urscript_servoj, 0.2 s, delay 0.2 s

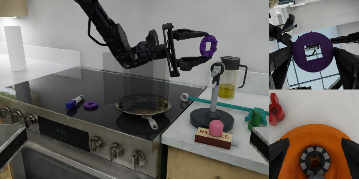R joints -49 32 53 -2 -41 2, 248 -573 89, 47 -53 -71, -75 -66 0, 75. L joints -36 48 -3 62 -81 -118, 349 -183 296, -13 -97 21, -12 22 97, 58. Camera -290 7 397, 94 0 -33, 0 -100 0
servoj([-0.8540, 0.5558, 0.9293, -0.0306, -0.7145, 0.0346]) # right
rq_move(11) # right
servoj([-0.6331, 0.8303, -0.0467, 1.0860, -1.4087, -2.0637]) # left
rq_move(65) # left

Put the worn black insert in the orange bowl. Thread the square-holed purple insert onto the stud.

servoj([-0.8633, 0.4633, 0.9969, -0.1363, -0.7273, 0.0742]) # right
rq_move(9) # right
rq_move(109) # left
